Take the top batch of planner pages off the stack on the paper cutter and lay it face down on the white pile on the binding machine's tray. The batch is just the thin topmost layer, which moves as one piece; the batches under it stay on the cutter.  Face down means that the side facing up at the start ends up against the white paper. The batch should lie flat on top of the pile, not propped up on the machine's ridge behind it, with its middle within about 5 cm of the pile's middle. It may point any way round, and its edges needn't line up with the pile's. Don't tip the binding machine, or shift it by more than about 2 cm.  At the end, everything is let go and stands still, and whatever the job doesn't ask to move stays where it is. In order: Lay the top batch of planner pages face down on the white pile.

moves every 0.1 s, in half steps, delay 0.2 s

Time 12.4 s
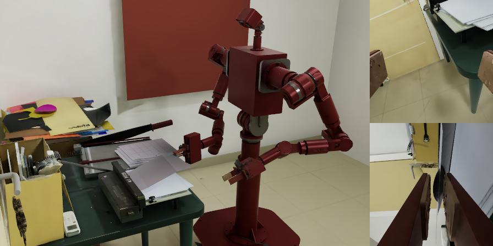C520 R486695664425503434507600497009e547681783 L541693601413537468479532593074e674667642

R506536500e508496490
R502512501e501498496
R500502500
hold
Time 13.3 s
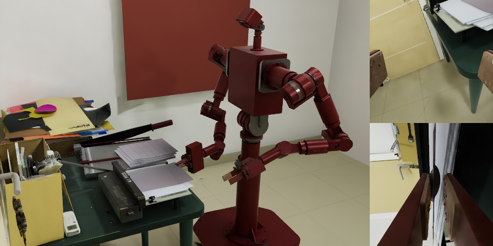C520 R488707664425509435510599502020e549680779 L541693601413537468479532593074e674667642

R501500498498500499526
R502500501500500500508
hold
hold
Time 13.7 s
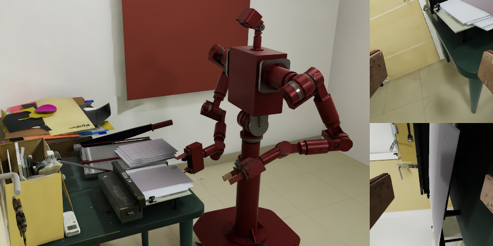C520 R488708664425509435510599502074e549680779 L541693601413537468479532593074e674667642

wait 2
R508500507
R518500515
R521500518
R519502518e536510519
R517502517e541506515
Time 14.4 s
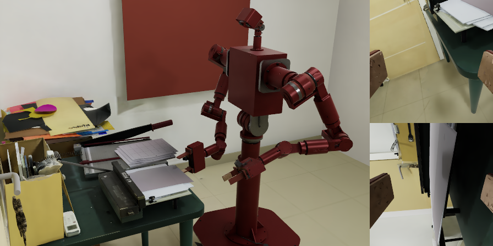C520 R491707665425509435510600502074e550681781 L541693601413537468479532593074e674667642

R515502512
R519478535500492500500
R529452562500484500500
R516478544501492498500e533516561
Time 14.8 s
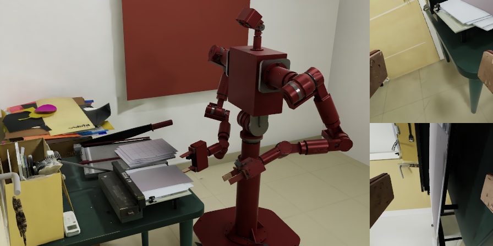C520 R495706669426508433509600502074e557683786 L541693601413537468479532593074e674667642

R502500511e519502511
hold
hold
hold
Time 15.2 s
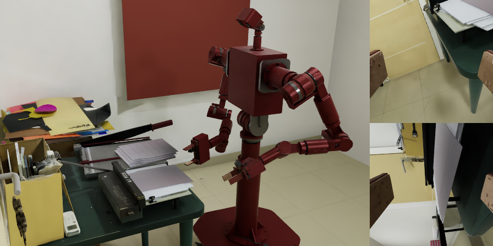C520 R498701676429509430509599503074e561686797 L541693601413537468479532593074e674667642

hold
hold
hold
hold
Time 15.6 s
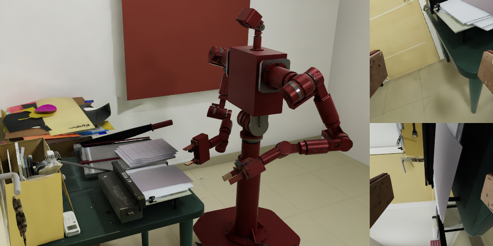C520 R498701676429509430509599503074e561686797 L541693601413537468479532593074e674667642

hold
hold
hold
hold
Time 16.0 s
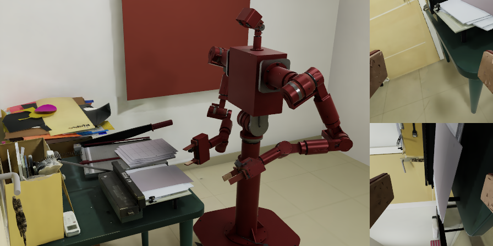C520 R498701676429509430509599503074e561686797 L541693601413537468479532593074e674667642

hold
hold
hold
hold
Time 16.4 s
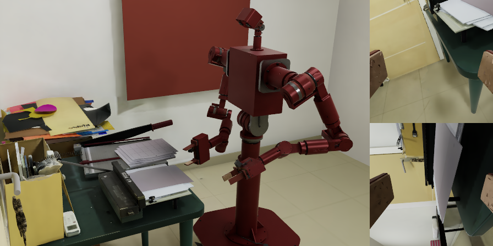C520 R498701676429509430509599503074e561686797 L541693601413537468479532593074e674667642

done
